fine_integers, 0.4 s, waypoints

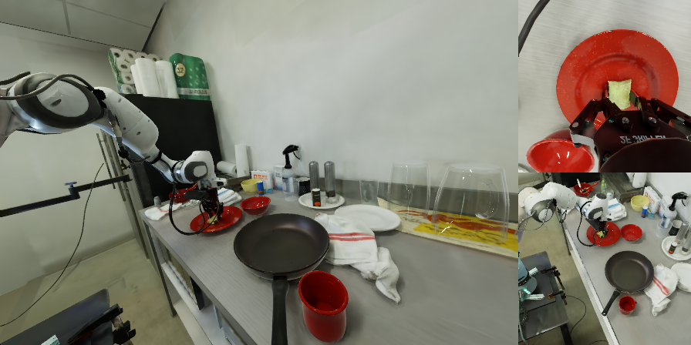R 618 193 20, 0 0 -100, -22 97 0, 47. Camera 281 -538 394, 66 72 -22, 71 -70 -13
61792,19290,2035,-3524,31215,49,4708

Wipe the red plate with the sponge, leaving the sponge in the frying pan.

62354,19431,1236,-3578,31223,-87,770
